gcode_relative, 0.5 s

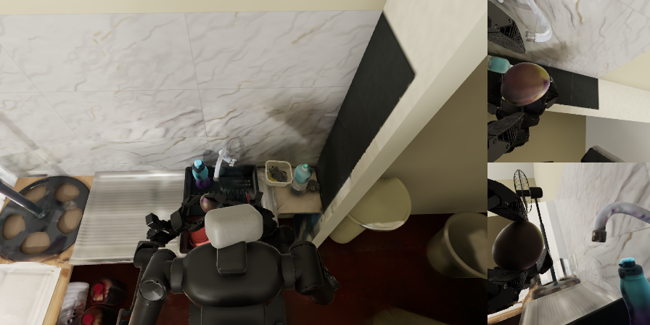R 298 110 337, 38 93 -1, -23 8 -97, 73. L 290 105 333, 37 -83 43, -93 -32 19, 92. Camera -158 -23 1375, 52 -2 -85, -4 -100 1

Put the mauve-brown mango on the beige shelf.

T1 G91 G1 X14.2 Y-79.3 Z-30.2 A-16.0 B-4.0 C-0.8 S66.0
T2 G91 G1 X-13.5 Y55.4 Z-13.0 A4.4 B8.0 C3.8 S86.1
